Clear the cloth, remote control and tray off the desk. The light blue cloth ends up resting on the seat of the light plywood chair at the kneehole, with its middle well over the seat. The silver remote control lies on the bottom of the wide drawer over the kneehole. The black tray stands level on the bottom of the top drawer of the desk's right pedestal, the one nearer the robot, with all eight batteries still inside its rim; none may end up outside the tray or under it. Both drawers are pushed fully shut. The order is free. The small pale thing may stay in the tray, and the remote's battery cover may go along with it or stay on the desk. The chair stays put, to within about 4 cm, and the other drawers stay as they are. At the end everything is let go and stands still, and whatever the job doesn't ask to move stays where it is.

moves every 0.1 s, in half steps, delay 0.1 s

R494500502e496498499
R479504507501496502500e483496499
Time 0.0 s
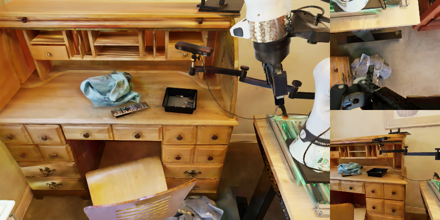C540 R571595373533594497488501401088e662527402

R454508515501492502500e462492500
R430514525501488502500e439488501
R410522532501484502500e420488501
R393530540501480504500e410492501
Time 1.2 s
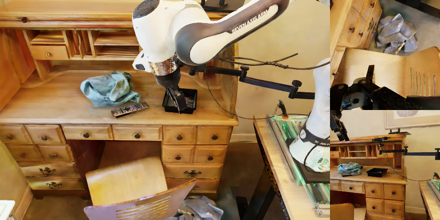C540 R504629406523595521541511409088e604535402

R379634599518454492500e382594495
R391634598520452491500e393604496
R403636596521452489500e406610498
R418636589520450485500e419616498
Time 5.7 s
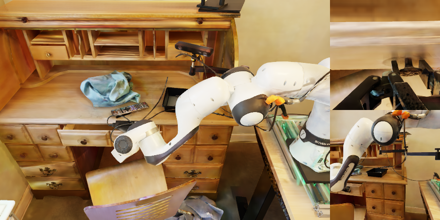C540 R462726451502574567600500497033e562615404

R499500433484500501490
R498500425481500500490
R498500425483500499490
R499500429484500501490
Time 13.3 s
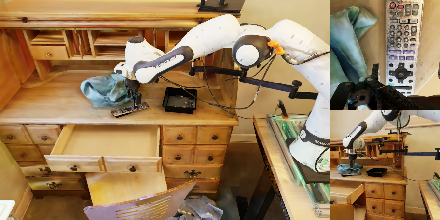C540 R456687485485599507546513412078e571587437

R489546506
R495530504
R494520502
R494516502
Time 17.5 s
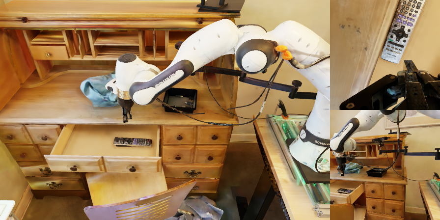C540 R451690456485598510531514406000e568582424

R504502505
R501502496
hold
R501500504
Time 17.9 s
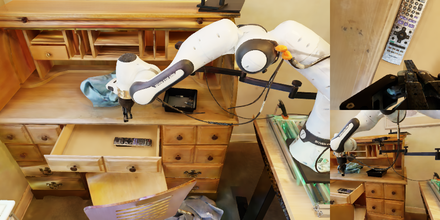C540 R451690456486599510531514406000e568582424

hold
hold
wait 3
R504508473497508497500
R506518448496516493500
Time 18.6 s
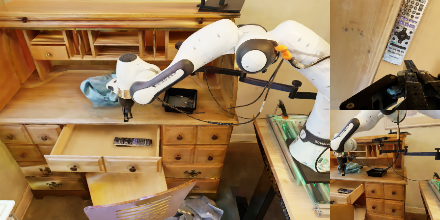C540 R452691456486599509530513405000e568582424

R506522430495520491500
R504522435495520491500
R506522443493520492500
R506522443493520492500
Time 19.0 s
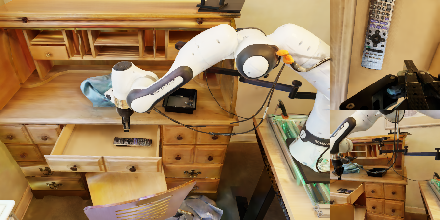C540 R453695442493600506517507402000e566584419

R505526439494520494500
R503528440494518494500
R502538451496514493500
R501548460496512493500
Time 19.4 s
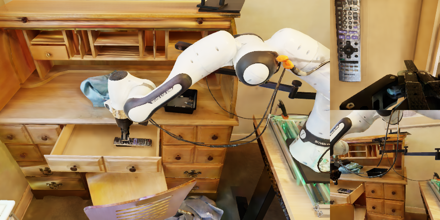C540 R455701430498600502503502400000e565588415

R499560477497508497500
R497566491
R497550484
R496534468
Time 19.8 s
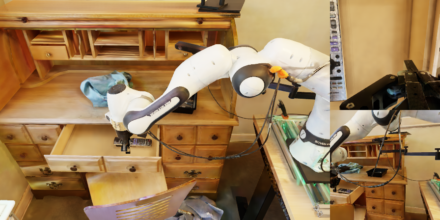C540 R455713425501600500499500400000e563597413

R496512455
R496504457
R498502463
R497502480
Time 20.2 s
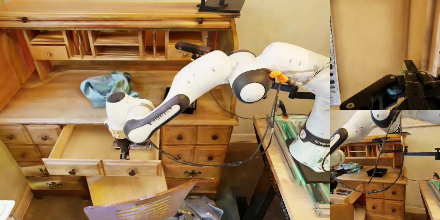C540 R455716418501600501499501400000e562600410

R499502485
R499500484
R499500477
R498500475
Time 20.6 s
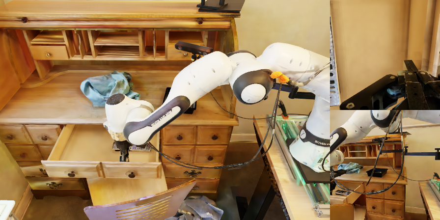C540 R455716415501600501499501400000e562600409

R499500479
R499500484
R499500485
R500500487
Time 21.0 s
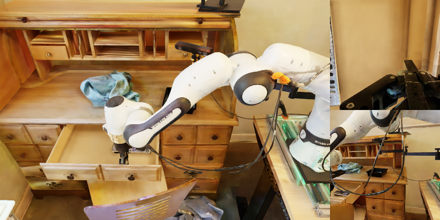C540 R455716412501600501499501400000e562599408

R499500492
R499500496
hold
hold
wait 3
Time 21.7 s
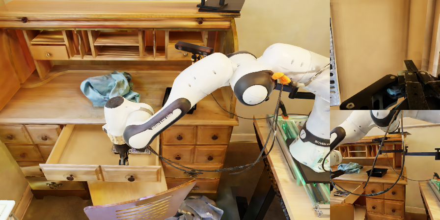C540 R455716411501600500499500400000e562599407

hold
hold
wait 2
R501502527
R502502556
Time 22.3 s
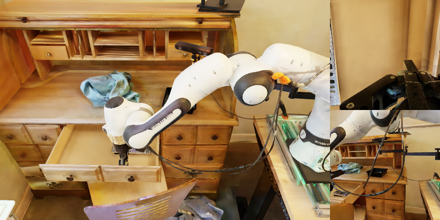C540 R454716411501600500499500400000e562600408

R507502578500500500540
R510500575500500500540
R516498560500500500540
R520498561502502499540
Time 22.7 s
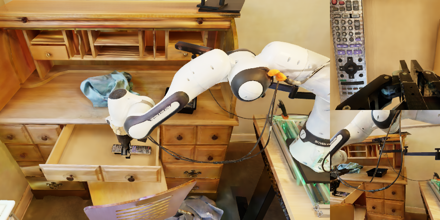C540 R456716425500600500498500400016e563600414

R523498568502502499540
R523500568500502500537
R523510562500502500528
R523520558500500500519
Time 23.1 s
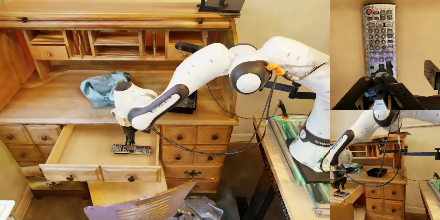C540 R460716438501600500496500400051e564597419

R514538535501500502510
R505546515
R501544504
R499520504
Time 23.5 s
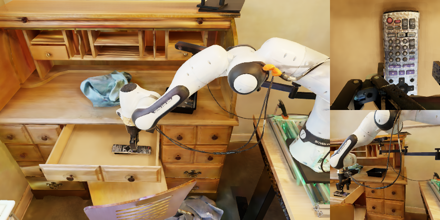C540 R462724444500600500496500400066e564600422

R501512508
R502514506
R503524503
R499520504
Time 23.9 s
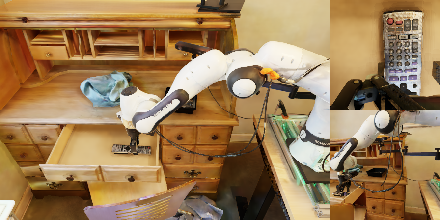C540 R462728444500600500496500400066e564604422

R499514504
R499512504
R501514504
R501514504
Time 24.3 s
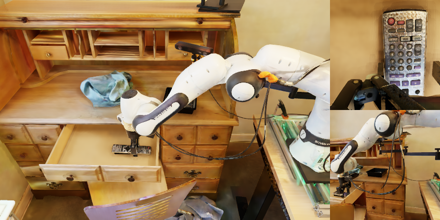C540 R462731444500600500496500400066e564607422

R501506504500500500460
R501500504500500500460
R502498506500500500460
R502500506499500498460
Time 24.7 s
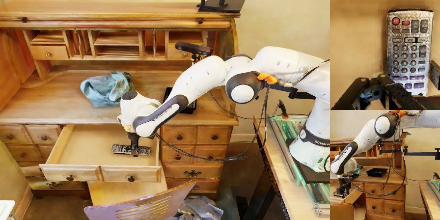C540 R462732444500600500496500400052e564609422

R504500505499500498460
R501500504500500500460
R501500504502500499460
hold
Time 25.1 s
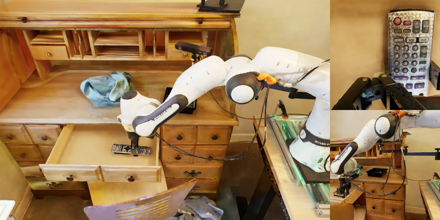C540 R462732444500600500496500400051e564609422

hold
hold
hold
hold
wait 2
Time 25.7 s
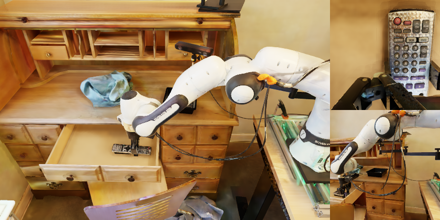C540 R462732444501600501496501400051e564609422

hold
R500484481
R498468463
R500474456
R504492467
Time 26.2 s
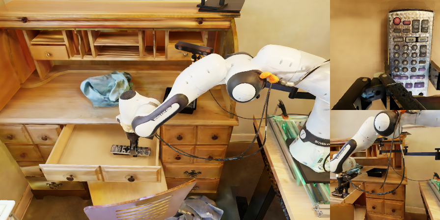C540 R461728439501600501496501400047e563606420

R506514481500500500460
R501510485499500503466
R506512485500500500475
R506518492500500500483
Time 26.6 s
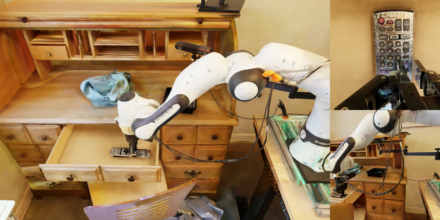C540 R461727435500600501496501400013e563603418

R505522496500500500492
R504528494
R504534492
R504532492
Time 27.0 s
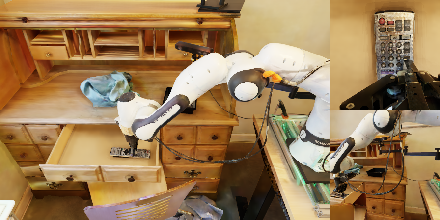C540 R461728435500600501496501400000e563603418

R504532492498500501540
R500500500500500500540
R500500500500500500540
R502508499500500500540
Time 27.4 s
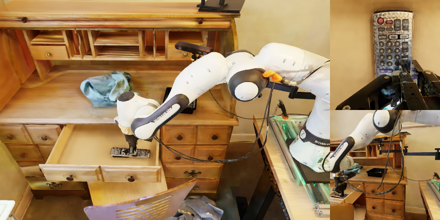C540 R461727435501600501496501400016e563603417

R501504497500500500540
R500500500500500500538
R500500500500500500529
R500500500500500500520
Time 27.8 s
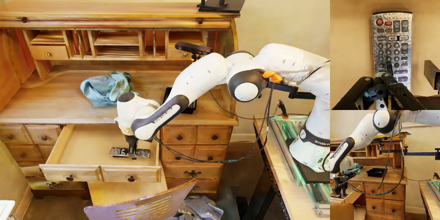C540 R461727435501600501496501400051e563604417

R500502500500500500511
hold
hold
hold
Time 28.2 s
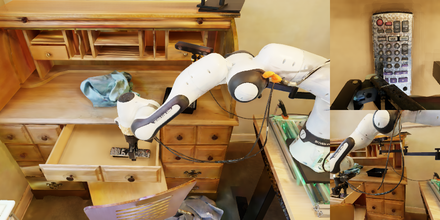C540 R461728435501600501496501400067e563604418

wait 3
R483490512500500506500
R466482524501498515500
R463500527501498516500
R473526520501498515500
R483540506501498508500
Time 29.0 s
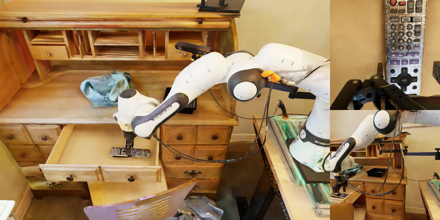C540 R455726440492600502496502400067e563605419

R492536501
R496514501
R498500501500500500460
R500498500500500500460
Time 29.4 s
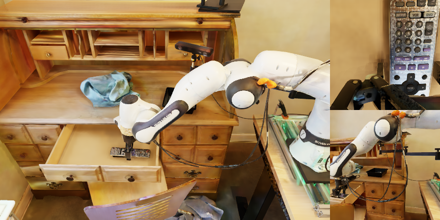C540 R454732440489599502497502400066e564612419

R502498499499500498460
R502500499499500498460
R500500500500500500460
R500502500500500500460
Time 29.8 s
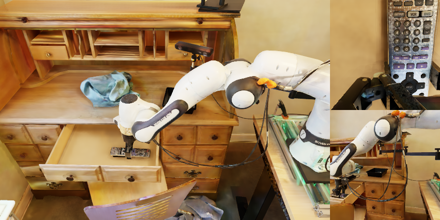C540 R454732440490599502497502400051e564612419

R500500500500500500460
hold
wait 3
R501486497
R501472496
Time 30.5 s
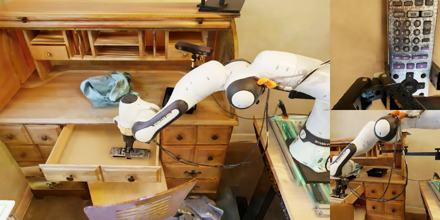C540 R454732440490599502497502400051e564612419

R500460494
R500460494
R501482497
R499496498
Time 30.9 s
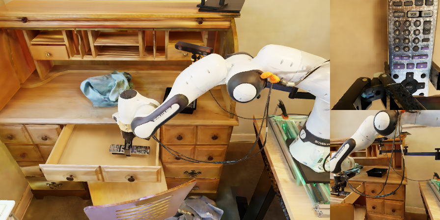C540 R454725439490600502497502400051e563606419

R498502501
hold
R496496501
R498496501
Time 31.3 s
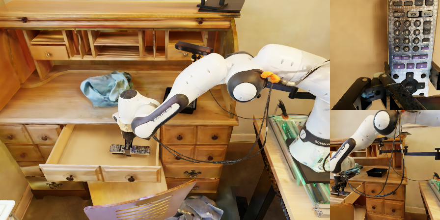C540 R454726439490600502497502400051e563605419

hold
hold
hold
hold
hold
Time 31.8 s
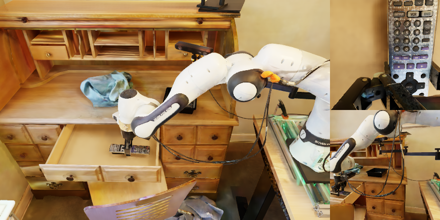C540 R454725439490599502497502400051e563605419

R499510496
R501518496
R498522494
R497518497
R496510499
R497510499
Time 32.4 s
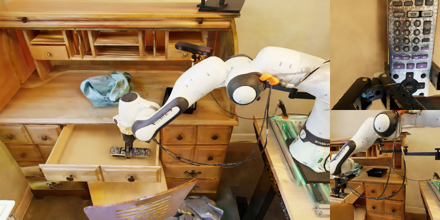C540 R454729438490599502497502400051e563608419

R500512500
R500516500
R498512501
R496504501500500500516
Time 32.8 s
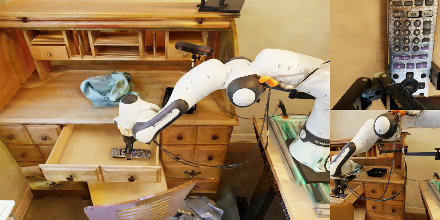C540 R454731438490599502497502400051e563610419

R498500501500500500516
R500500500500500500516
R500502500500500500511
hold
